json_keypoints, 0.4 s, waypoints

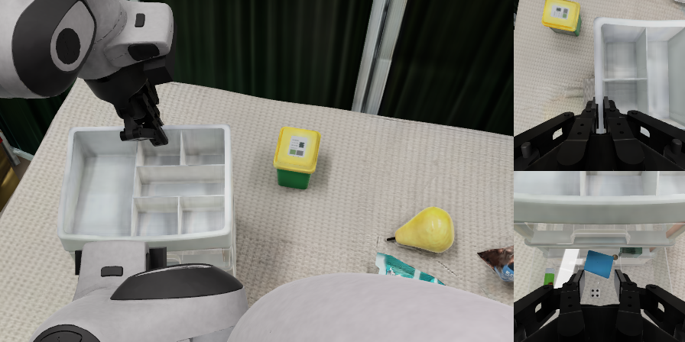R 261 201 150, 50 12 -86, 25 -97 1, 36. L 464 243 237, 6 -24 -97, -97 -25 0, 5. Camera 10 -2 869, 55 13 -82, 22 -97 0
{"right": {"points": [201.4, 186.2, 252.7, 254.0, 227.8, 149.3, 267.9, 173.5, 149.7]}, "left": {"points": [457.0, 271.8, 352.9, 452.4, 239.5, 236.8, 476.5, 245.8, 236.7]}}

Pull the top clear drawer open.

{"right": {"points": [244.6, 195.5, 246.3, 302.2, 240.8, 146.7, 316.9, 182.9, 146.8]}, "left": {"points": [457.1, 271.8, 352.9, 454.8, 240.2, 236.8, 474.2, 245.2, 236.8]}}
